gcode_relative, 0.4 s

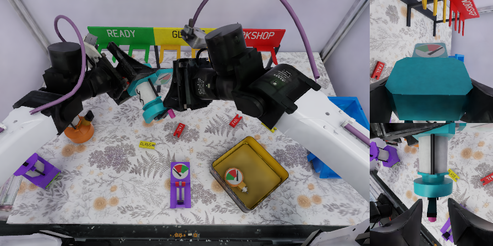R 319 35 288, 45 71 -54, 54 -70 -46, 34. L 411 122 251, 73 -57 -38, 4 -52 85, 82. Camera 14 7 708, 50 0 -87, 1 -100 1

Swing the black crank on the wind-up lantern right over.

T1 G91 G1 X-1.3 Y-1.8 Z1.7 A1.6 B-1.8 C-1.2 S35.7
T2 G91 G1 X-1.0 Y1.8 Z-3.8 A-1.5 B2.1 C1.3 S40.7
